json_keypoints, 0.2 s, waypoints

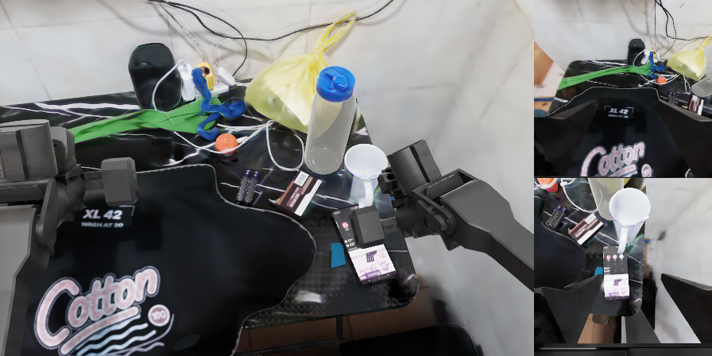R 307 -192 129, 44 5 -90, 16 -99 3, 86. L 351 301 270, 74 1 -67, 1 -100 -1, 86. Camera -73 57 895, 53 -4 -85, -8 -100 0
{"right": {"points": [254.1, -197.4, 236.8, 298.9, -139.4, 127.9, 315.5, -244.1, 130.7]}, "left": {"points": [261.6, 299.1, 350.5, 351.4, 247.9, 269.8, 349.9, 353.9, 270.4]}}

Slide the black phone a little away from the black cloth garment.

{"right": {"points": [257.7, -177.9, 199.0, 290.4, -118.8, 86.6, 311.1, -222.7, 87.9]}, "left": {"points": [261.6, 299.1, 350.5, 351.5, 247.9, 269.8, 349.9, 353.9, 270.5]}}
